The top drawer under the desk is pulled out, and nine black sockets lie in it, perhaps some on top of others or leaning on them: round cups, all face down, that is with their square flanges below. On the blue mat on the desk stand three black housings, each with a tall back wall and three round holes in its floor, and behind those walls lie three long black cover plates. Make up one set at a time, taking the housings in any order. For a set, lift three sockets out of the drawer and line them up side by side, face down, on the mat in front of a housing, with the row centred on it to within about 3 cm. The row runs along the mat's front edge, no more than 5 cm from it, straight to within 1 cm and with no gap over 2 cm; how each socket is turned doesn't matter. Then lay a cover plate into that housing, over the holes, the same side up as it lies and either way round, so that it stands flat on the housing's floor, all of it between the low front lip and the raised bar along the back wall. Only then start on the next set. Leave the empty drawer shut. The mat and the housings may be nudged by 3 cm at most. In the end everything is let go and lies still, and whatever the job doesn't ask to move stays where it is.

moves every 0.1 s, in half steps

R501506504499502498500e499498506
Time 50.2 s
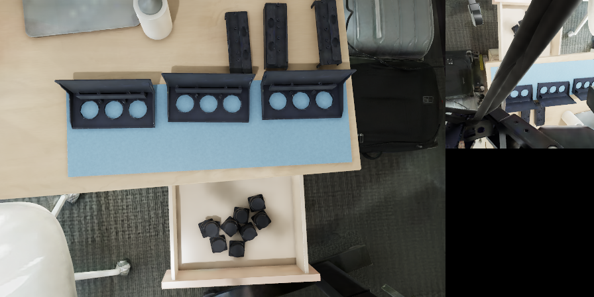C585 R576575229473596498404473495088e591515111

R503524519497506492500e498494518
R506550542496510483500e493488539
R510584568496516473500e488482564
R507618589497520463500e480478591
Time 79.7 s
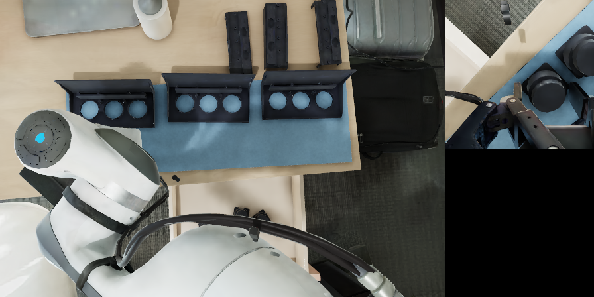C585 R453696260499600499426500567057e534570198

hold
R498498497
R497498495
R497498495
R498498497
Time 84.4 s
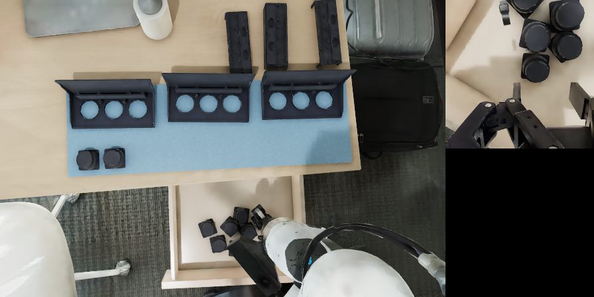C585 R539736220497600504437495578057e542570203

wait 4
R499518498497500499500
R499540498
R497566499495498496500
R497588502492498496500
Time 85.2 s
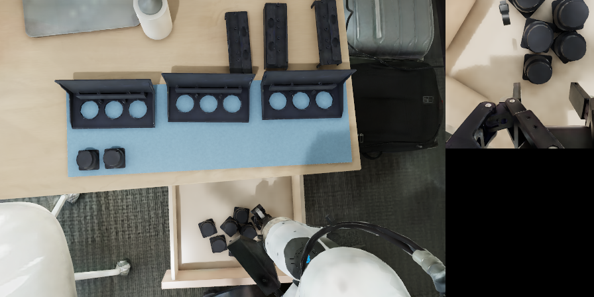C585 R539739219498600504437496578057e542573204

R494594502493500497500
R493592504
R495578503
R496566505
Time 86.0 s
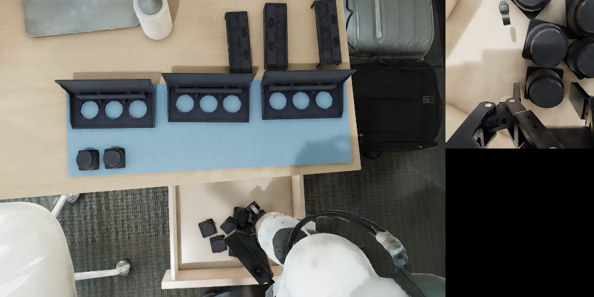C585 R539753220499600502437498578057e541586206

R497510499
R500506500
R501504497
hold
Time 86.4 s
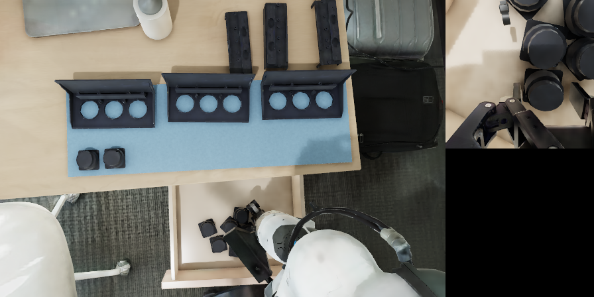C585 R538754220499600501438498579057e542587207

hold
hold
hold
hold
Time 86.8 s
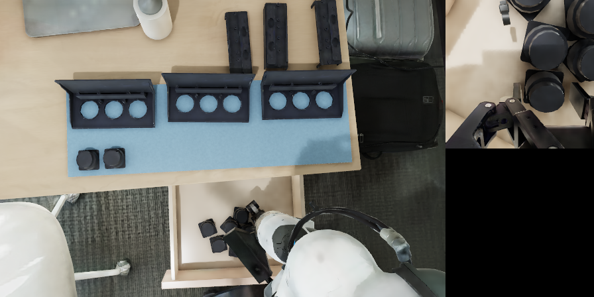C585 R538754220499600501438499578057e542587207

R502498499500498500460
R502498499500498500460
R502498499500498500460
R502498499500500500460
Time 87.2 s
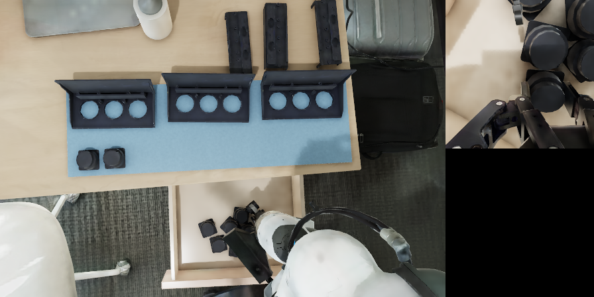C585 R538754220499600501437499578041e542587207

R502498499500500500460
R502498499500500500460
R502498499500500500460
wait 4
R503476501
R503454501
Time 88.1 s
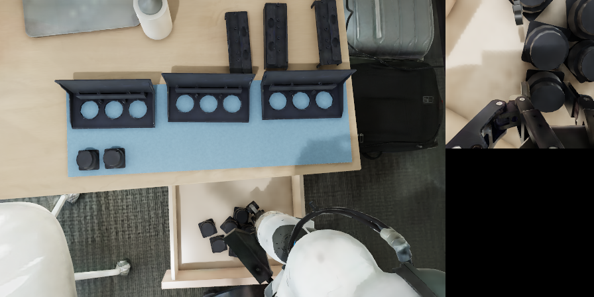C585 R538754220499600501437499577041e542586207

R500408500
R498366501
R471332507500506500490
R446314510499512498490
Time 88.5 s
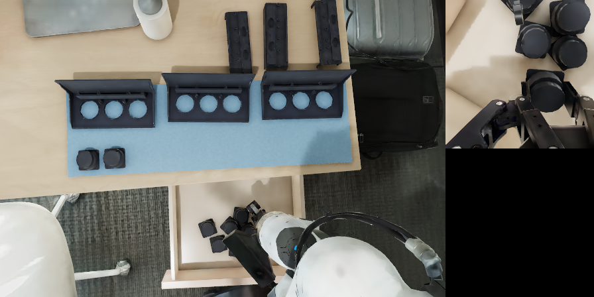C585 R536740222498600502437497577041e544573205

R412310513498518497490
R387314511496524498490
R375320512496526498490
R374328513497528499490
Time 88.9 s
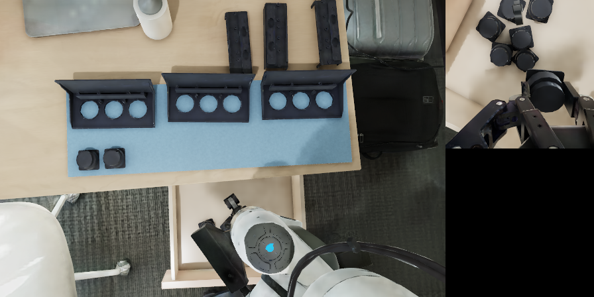C585 R519716226499600501443498582041e547550195

R375336515499530498490
R377340518497530499490
R369354535497532499490
R359366552498532501490
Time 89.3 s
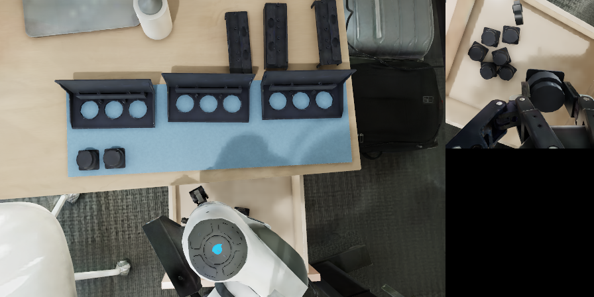C585 R501693230500600501454499589041e549536185

R351396579498532501490
R343422597498532501490
R348460610497532502490
R350492621497530502490
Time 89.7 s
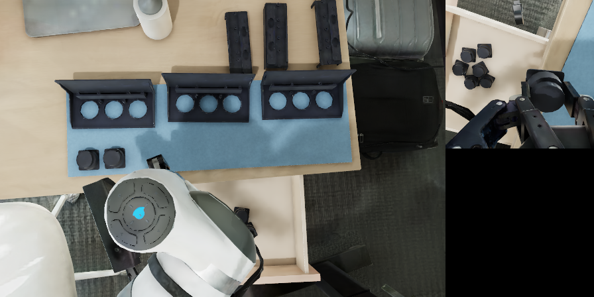C585 R483678245500600502466498594041e547536183

R369536610495526503490
R386568599495524503490
R415588567495518503490
R434594542497512502490
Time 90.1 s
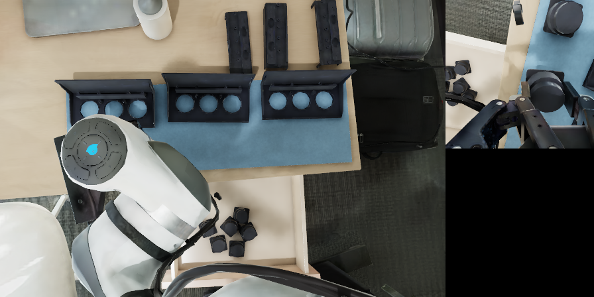C585 R471684258500600501474499597041e540549191

R450582519497508502490
R458566506497508502490
R462542504499506503490
R465526502499506503490
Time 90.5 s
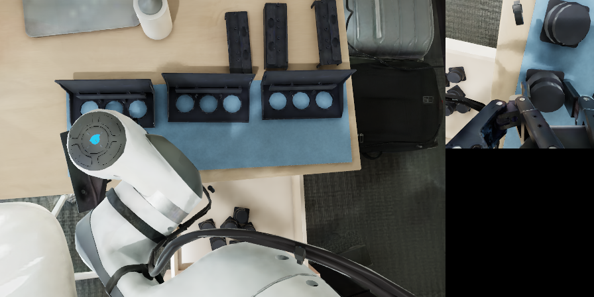C585 R470694259501600500475500597041e537557194

R468514502501506504490
R470508501501506504490
R471506500499506503490
R472504497499506503490
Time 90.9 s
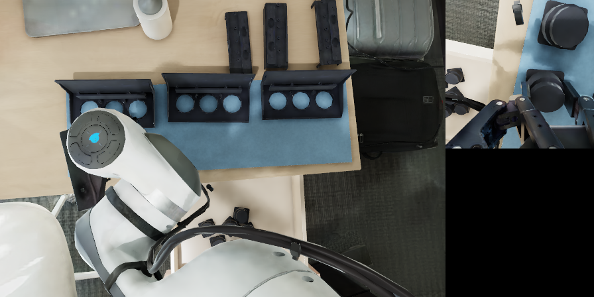C585 R469694260500600500475500597041e536559195

R472506497499506503490
R473506496499506503490
R478506496
R483504497
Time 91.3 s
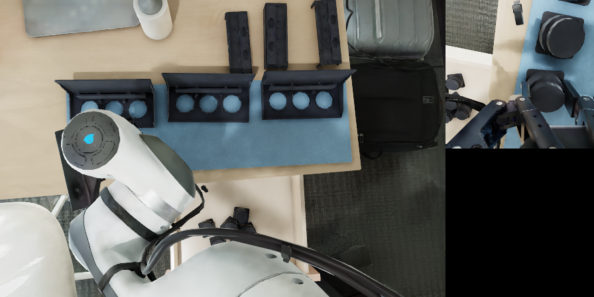C585 R466695259499600500477500597041e535560194

R493502500
hold
hold
R503498501
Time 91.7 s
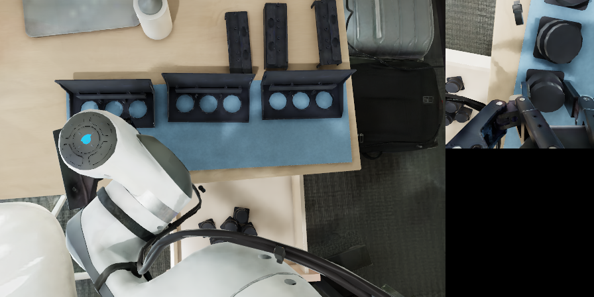C585 R465695260499600500478500597041e534560194

hold
hold
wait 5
R501498497500500500517
R501500497500500500517
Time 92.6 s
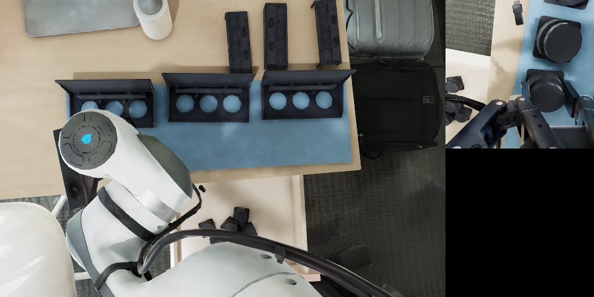C585 R465695260499600500478500597043e534560194

R501500497500500500517
R501500497500500500510
hold
hold
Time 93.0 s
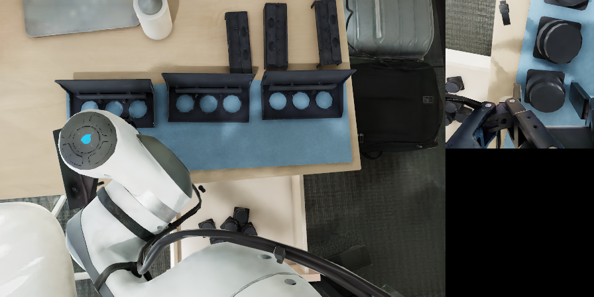C585 R465695260499600500478500597057e535560194

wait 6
R502478499
R503456501
R504430502
R509410503
R519408507499490498500
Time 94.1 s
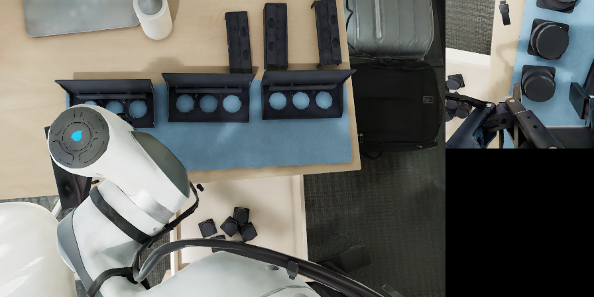C585 R465687261499600501477499597057e536556193

R527416511501482497500
R546418529502462496500
R563418547504446495500
R574428559505440494518
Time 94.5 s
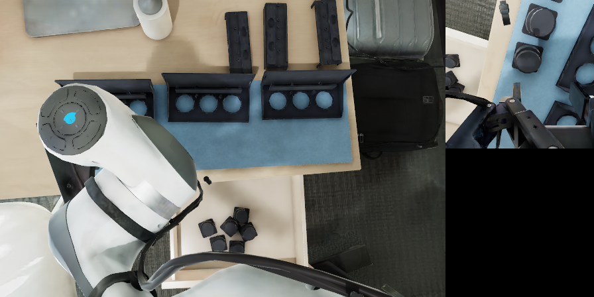C585 R470675266500600503462498593058e540550192

R575436565505440494518
R583452572505434494516
R587466579507428493505
R596478592507420493500
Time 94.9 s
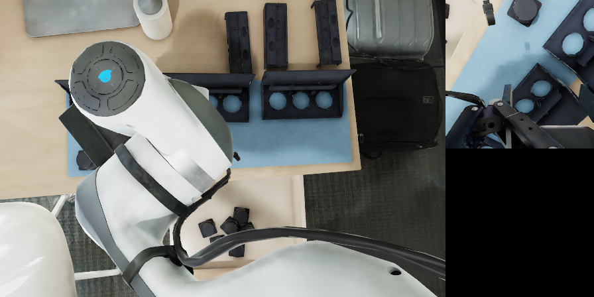C585 R482668278502600506435496576075e548546194

R603484602509414492500
R602486612510412493500
R598484620511410495500
R587488617511416495500
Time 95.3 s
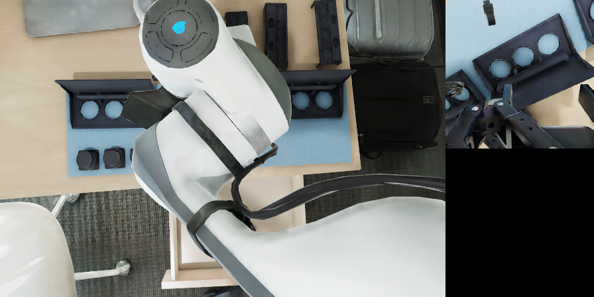C585 R500665292502599511410498543075e556546198

R576492613511420495500
R558504600511432498500
R546512589509440499500
R537524579507452500500
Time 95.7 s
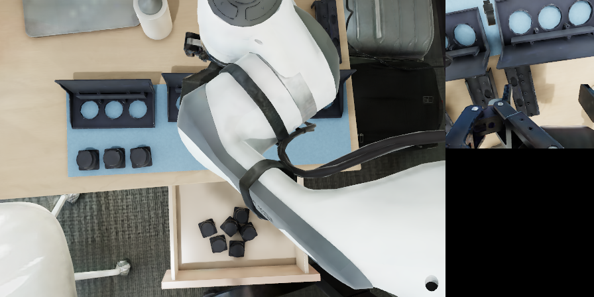C585 R511664304501599514401499512075e563549202

R531530574507462500500
R529542572507470500500
R529552572507476500500
R524550564506480501500
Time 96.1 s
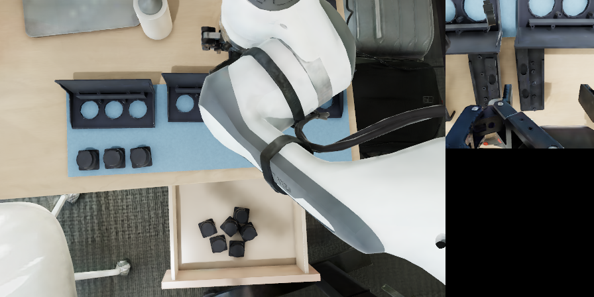C585 R517669311499599515400499500075e566554205

R518544558506484501500
R507528546506488501500
R501516538506490501500
R496508529506492501500
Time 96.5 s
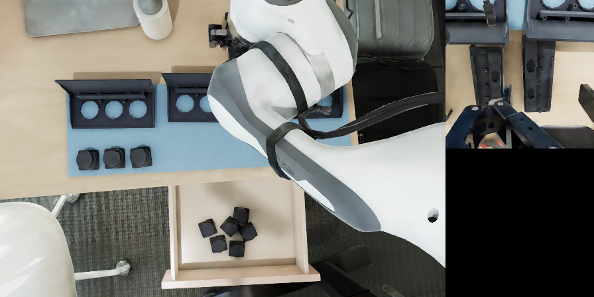C585 R519673314499599515400499497075e566558208

R496504527504492499500
R498504526504494499500
R500504524504494499500
R501506519
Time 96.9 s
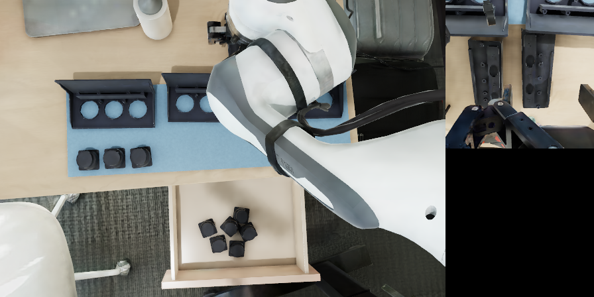C585 R519673316499599517400499495075e566559208

R500506514
R500504507
R499502503
hold
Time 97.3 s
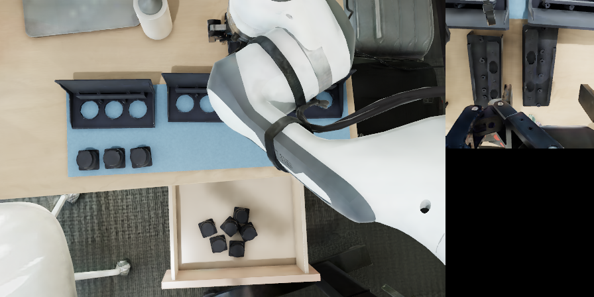C585 R519674317498598517400500494075e566561209

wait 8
R499520503
R498542508
R497570517
R495590525
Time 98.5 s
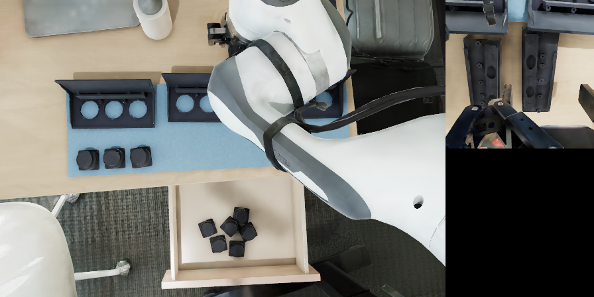C585 R518679317498599516400499493075e566564210

R494592531
R494586533
R494568531
R493552529
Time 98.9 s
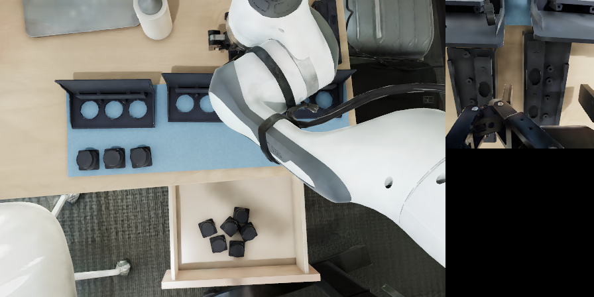C585 R518690319497599516400498494075e566573213

R494532526
R495516521
R497508517
R497504514
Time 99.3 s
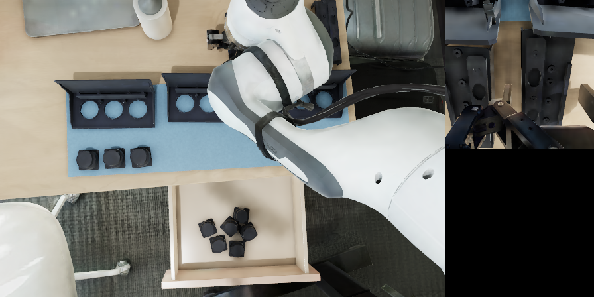C585 R518693320496599516400497494075e565577213

R499504513
R500506510
R500508507
R499508503
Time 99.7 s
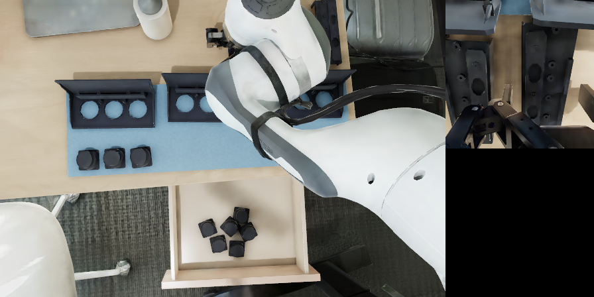C585 R518693322498598518400499493075e564578213

R500504500
hold
hold
R503498498
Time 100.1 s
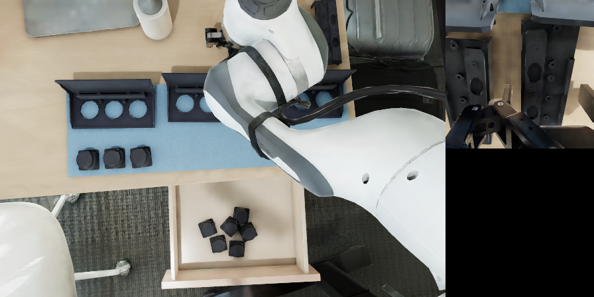C585 R518694322498598518400500493075e563579213

R502498496
R499498496
R499498496
hold
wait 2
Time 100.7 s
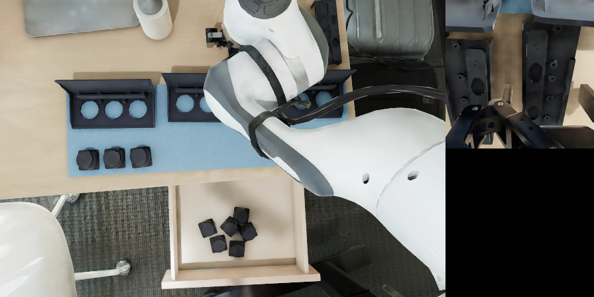C585 R518694322499598518400500493075e563579213

R499498498498500501460
R501498497498500501460
R499498498498500501460
R499498498500498500460
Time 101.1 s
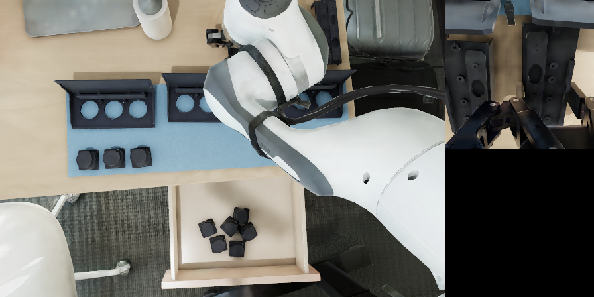C585 R518694322499599517400500494050e563579213

R500498500500498500460
R499498498500498500460
R499498498500500500460
R499498498500500500460
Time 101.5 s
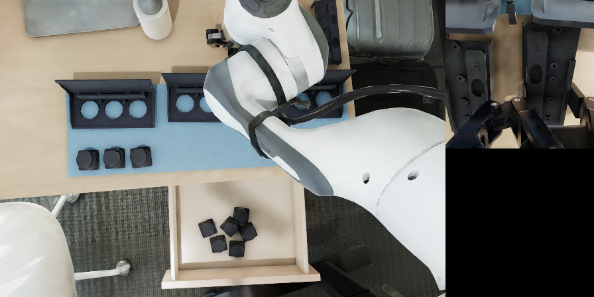C585 R518694322498599517400500493049e563578213

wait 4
R501478502
R501456504
R502412506
R502378506
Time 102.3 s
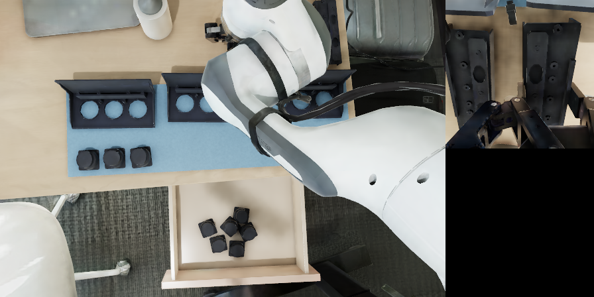C585 R517687323499598518400500493049e563575213

R503366501
R503368493
R498398479498496501490
R491428472498494501490
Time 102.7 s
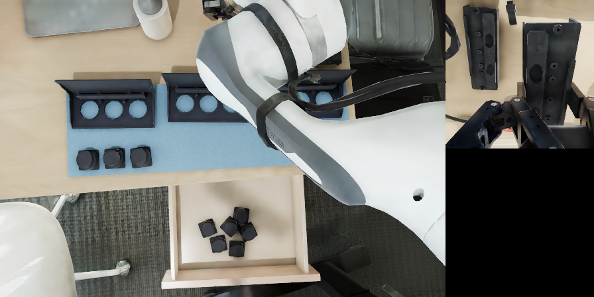C585 R516666325498598519400500493049e564565210

R474460457501478497490
R460478448502464496490
R433490430507444493490
R412494420512430489490
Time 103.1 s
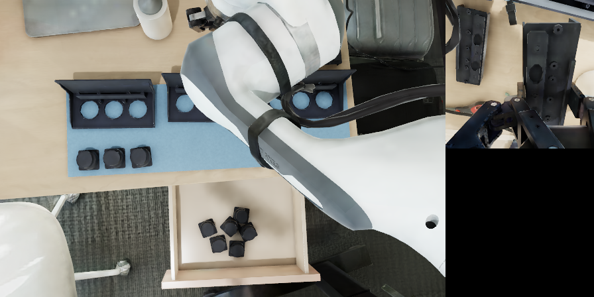C585 R508662318496598518404501474049e564558207

R398498410515420487490
R392498404517416486490
R389496404518414488490
R393494406518414488490
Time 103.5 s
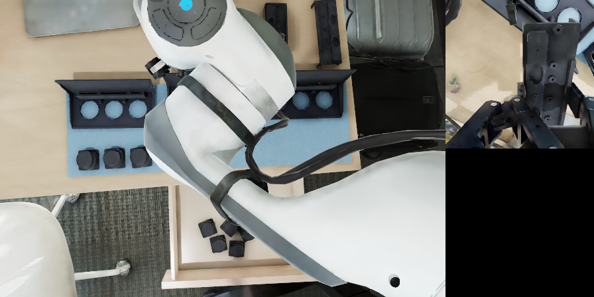C585 R489662304493597522423509436049e561553204

R394494408519414489490
R393494410519414489490
R401494418518418490490
R405494424518424490490
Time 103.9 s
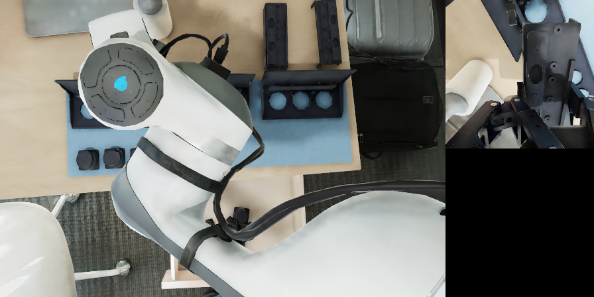C585 R472661290488596524458518411049e558550201

R418498440514434493490
R429502452514442495490
R440510466512454497490
R447520475512464499490
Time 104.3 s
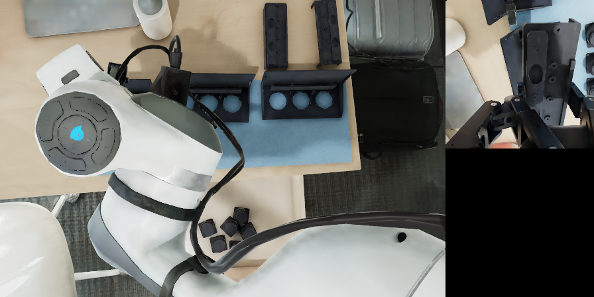C585 R461661281486596525485523404049e555550200

R443536480510470500490
R437552482508472502490
R443552490507478503490
R450546500507484503490
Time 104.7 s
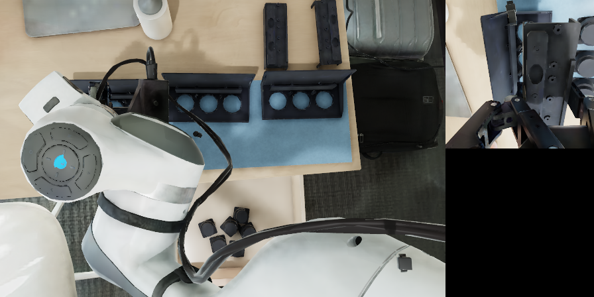C585 R455667276485596524498524403049e552552200

R462530516506490505490
R472518524506494505490
R479510526506498505490
R482506524506498505490
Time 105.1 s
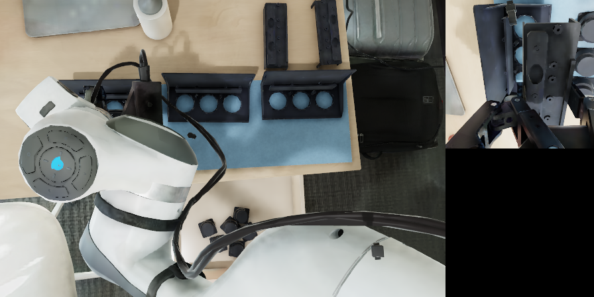C585 R453669275484596524501524403049e551555201

R483506521506498505490
R485508520506498505490
R487510516505498504490
R491508511
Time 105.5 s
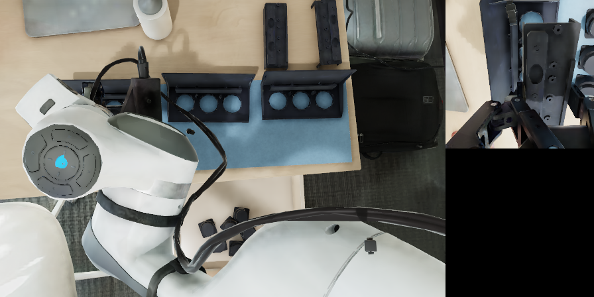C585 R452669277482595526501526404049e550556201

R492504506
R495500503
hold
hold
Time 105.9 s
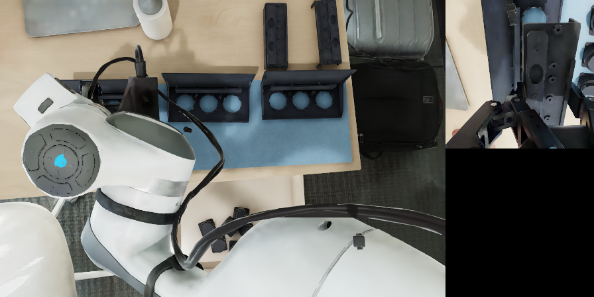C585 R450670278481595526502527404049e549557202

R503498498
R503498498
R503498498
R503498498
R503498498
R503498498
R503500498
R502520503
R502542511
R500564517
R493580522
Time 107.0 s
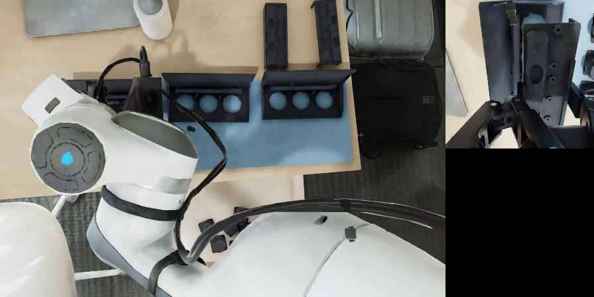C585 R452674279483595526502527404049e549560203

R488584525
R485580527
R484568526
R484558526
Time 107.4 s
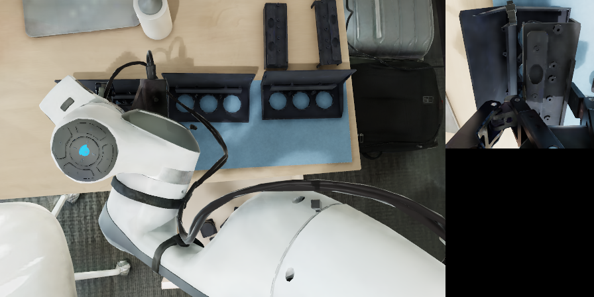C585 R453685281483595526501526404049e547567205

R484542523
R485530520
R486518515
R488510511
